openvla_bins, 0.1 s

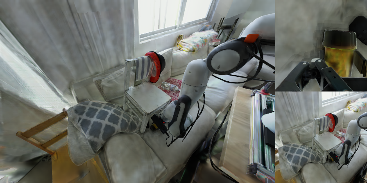R 157 301 809, -30 65 70, -57 -71 42, 54. Camera 790, -6 -73 -68

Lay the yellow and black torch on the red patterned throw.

128 128 128 128 128 129 41
